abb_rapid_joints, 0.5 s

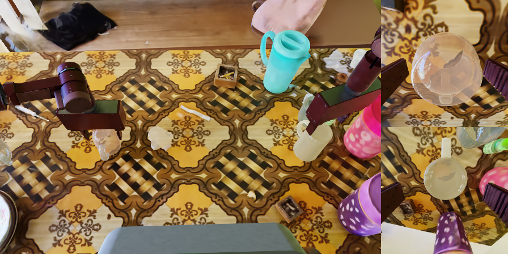R joints -4 36 16 -105 92 103 31, 427 -374 173, 0 0 -100, 34 -94 0, 92. L joints -10 54 16 -108 -94 78 -70, 463 257 75, 1 0 -100, -1 -100 0, 91. Camera 23 8 898, 49 -2 -87, -3 -100 0
T_ROB_R: MoveAbsJ [-3.5,35.7,15.7,-105.0,91.5,103.0,31.0], vmax, fine, tool0;
T_ROB_R: g_MoveTo 92.0;
T_ROB_L: MoveAbsJ [-9.9,54.2,15.9,-107.6,-94.5,77.8,-69.7], vmax, fine, tool0;
T_ROB_L: g_MoveTo 91.0;

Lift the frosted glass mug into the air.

T_ROB_R: MoveAbsJ [-3.6,35.8,15.9,-105.0,91.6,102.5,31.0], vmax, fine, tool0;
T_ROB_L: MoveAbsJ [-11.0,54.2,12.6,-107.2,-96.5,81.2,-68.9], vmax, fine, tool0;
T_ROB_L: g_MoveTo 91.6;
